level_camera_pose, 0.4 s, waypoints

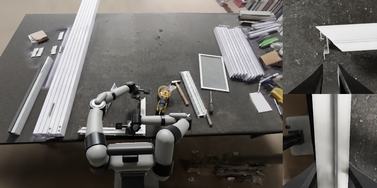R -83 1139 366, -26 97 1, 2 -1 100, 37. L -18 1102 633, 18 98 -3, -7 -2 -100, 22. Camera 1194, 1 85 52, 100 -1 0
R479785341474597501502499600037 L496776408518598497493498400022

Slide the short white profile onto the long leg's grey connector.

R480785342475597500502501600000 L485767409515599499473503404028
